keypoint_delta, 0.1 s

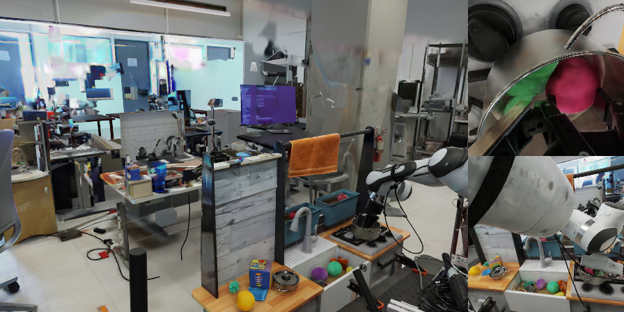R 599 696 1413, -36 93 5, -77 -26 -59, 45. Camera 860, 0 23 97, 100 0 0

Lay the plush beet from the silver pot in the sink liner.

R493496500522503495498501518
